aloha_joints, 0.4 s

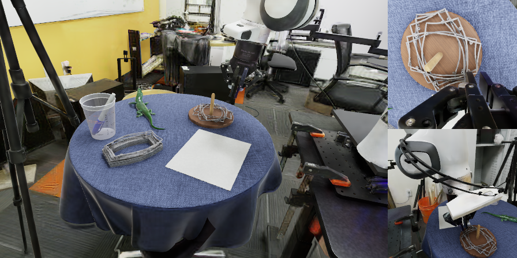R joints -24 4 4 -156 7 167 -117, 412 -150 106, 14 -1 -99, -99 2 -14, 14. Camera 413 556 378, 15 -84 -52, -98 -21 6
[-0.425, 0.066, 0.075, -2.717, 0.120, 2.913, -2.038, 0.15]

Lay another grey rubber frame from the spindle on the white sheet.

[-0.434, 0.296, 0.091, -2.650, 0.126, 3.067, -2.050, 0.15]
